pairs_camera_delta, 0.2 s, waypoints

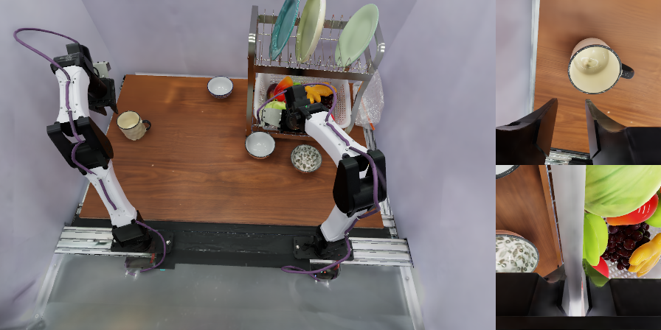R 188 -150 948, -2 -7 100, 9 -99 -7, 12. L -501 -200 937, -12 15 98, 98 -14 14, 35. Camera 916, 2 -46 -89

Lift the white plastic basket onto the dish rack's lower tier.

R: position x=-3 y=-15 z=+5 rotation rx=+2.2 ry=-1.4 rz=+0.2 grip=-12 | L: position x=+0 y=+0 z=+0
